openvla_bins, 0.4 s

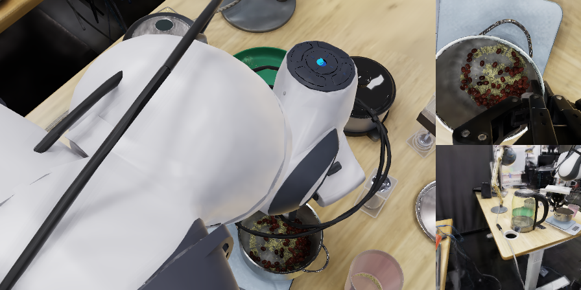R 101 79 913, -1 47 88, 21 -86 46, 7. Camera 921, 0 -47 -88

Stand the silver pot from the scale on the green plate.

133 90 105 129 132 134 1
